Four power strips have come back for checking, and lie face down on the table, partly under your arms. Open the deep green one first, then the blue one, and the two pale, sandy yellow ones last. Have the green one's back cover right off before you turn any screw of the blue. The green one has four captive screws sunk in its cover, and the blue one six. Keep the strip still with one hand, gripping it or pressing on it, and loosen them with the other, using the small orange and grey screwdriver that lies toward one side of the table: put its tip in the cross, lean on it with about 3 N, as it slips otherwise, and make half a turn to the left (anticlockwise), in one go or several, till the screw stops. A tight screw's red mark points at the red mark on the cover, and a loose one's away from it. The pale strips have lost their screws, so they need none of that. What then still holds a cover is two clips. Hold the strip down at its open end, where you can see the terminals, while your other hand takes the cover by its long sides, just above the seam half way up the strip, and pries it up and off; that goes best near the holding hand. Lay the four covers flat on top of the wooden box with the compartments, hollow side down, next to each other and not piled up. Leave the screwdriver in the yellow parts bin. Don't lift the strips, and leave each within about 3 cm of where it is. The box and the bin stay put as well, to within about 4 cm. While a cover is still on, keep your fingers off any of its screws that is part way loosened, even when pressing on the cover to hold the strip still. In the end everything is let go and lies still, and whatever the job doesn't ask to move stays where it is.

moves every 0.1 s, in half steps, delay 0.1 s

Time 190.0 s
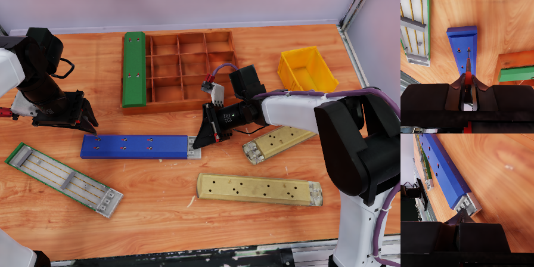C562 R505672339415553499547576545000 L445654337508600502490499599013

R544604481489508465500 L489468507499442502490
R544604481489508465500 L491436501499466504490
R544604481489508465500 L491436501501482504490
R544604481489508465500 L491440503504490506490
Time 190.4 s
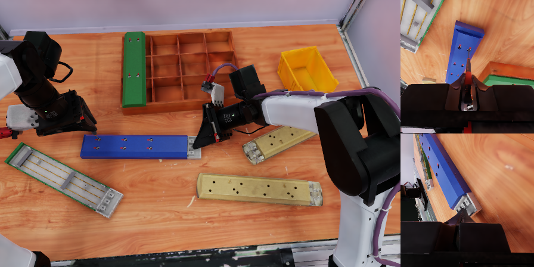C562 R505672339415553499547576545000 L444650339509600502467501595013

R544604481489508465500 L492462497503494505490
R544604481489508465500 L492472493503496505490
R544604481489508465500 L492472497504496506490
R544604481489508465500 L492472499504498506490
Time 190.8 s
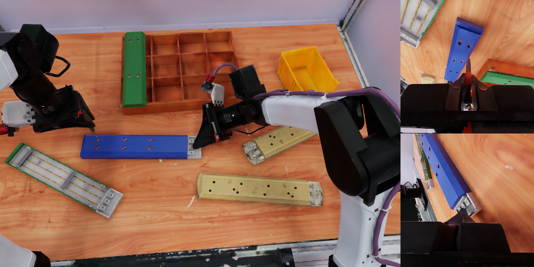C562 R505672339415553499547576545000 L444650338509600500466503594013

R544604481489508465500 L493472502507498504490
R544604481489508465500 L494474504507500504490
R544604481489508465500 L497480501506500502490
R544604481489508465500 L499488502
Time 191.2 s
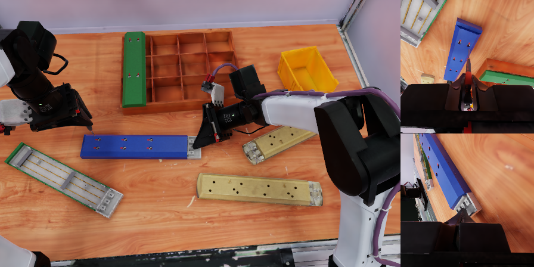C562 R505672339415553499547576545000 L443646338506600502465500594013

R544604481489508465500
R544604481489508465500
R544604481489508465500
R544604481489508465500
R534574486492506472500 L501502503502532501490
R527546490497504482500 L501502503503562503490
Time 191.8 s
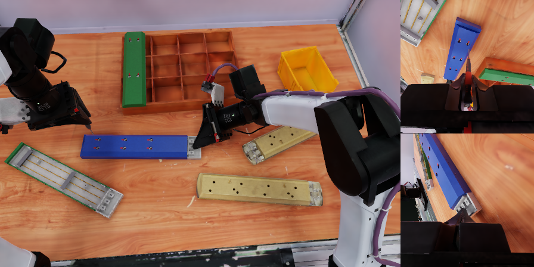C562 R505672339415553499547576545000 L443645338506600504470498595013

R516518495501500490500 L499502502505590504490
R516518495501500490500 L498512499501576503490
R512488496504500495500 L497520495499588504490
R506460500507498498500 L498520493498598506490
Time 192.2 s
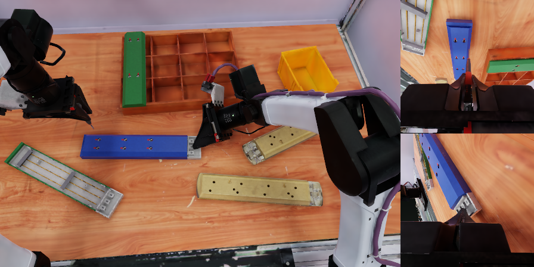C562 R506672339415553498547576545000 L445644338506600505506494600013

R502440501508498503500 L499516497501608504490
R507416504508498503500 L497516497503618505490
R512400508508498503500 L497516495502626507490
R516400508506498502500 L498516493500620506490
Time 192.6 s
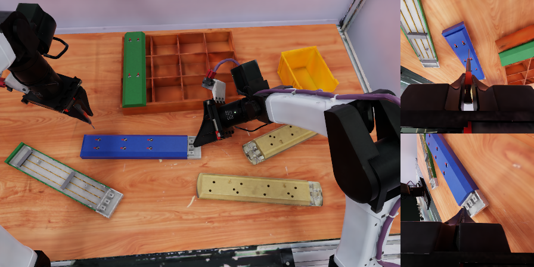C562 R506662339415553499546575546000 L446644336506600505554492583013

R538406506514496503500 L497516495502628507490
R558418498520492504500 L496516494502636507490
R557438494518492504500 L493516496500620506490
R557456494529488508500 L494516498502632507490
